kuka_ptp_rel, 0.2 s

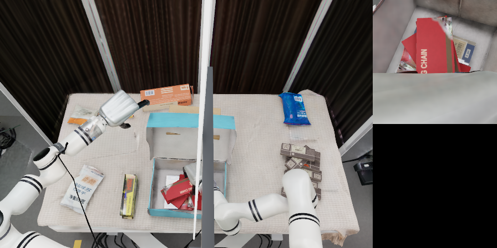R joints 66 -104 25 -105 -4 74 -73, 346 28 72, -20 44 -87, 94 34 -4, 52, tips -19 86 126, -34 128 144, -31 76 88, -43 78 70, -59 76 60. L joints -24 -69 -60 -81 -26 -32 144, 500 203 310, 27 -41 -87, 58 -65 49, 85, tips 2 73 138, 15 144 149, 19 75 87, 34 77 76, 49 78 63. Camera -33 17 1200, 49 2 -87, 3 -100 -1

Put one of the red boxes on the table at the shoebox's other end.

R: PTP_REL {A1 1.66, A2 6.44, A3 2.89, A4 -6.11, A5 4.66, A6 -1.40, A7 -2.68}
R: GRIP(31.6)
L: GRIP(89.9)
